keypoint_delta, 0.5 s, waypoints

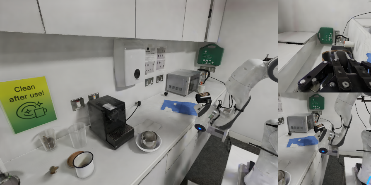R 581 434 928, 57 -18 80, 13 98 12, 18. Camera 602, 0 36 93, 100 0 0

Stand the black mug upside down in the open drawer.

R592492584536600484508560484
